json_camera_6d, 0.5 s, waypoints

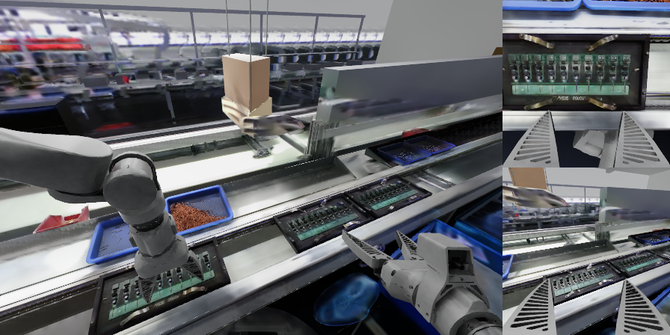R 294 167 495, 1 -20 98, 100 1 -1, 119. L -190 300 511, 1 84 54, 92 -22 33, 118. Base. Camera 595, -1 -84 -54
{"right": {"position": [0.294, 0.167, 0.495], "rotation": [0.006, -0.980, -0.198, 1.000, 0.008, -0.009], "gripper": 0.119}, "left": {"position": [-0.190, 0.300, 0.511], "rotation": [-0.396, -0.488, 0.778, 0.918, -0.223, 0.327], "gripper": 0.118}, "base": [0.000, 0.000, 0.000]}

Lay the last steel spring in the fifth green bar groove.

{"done": true}
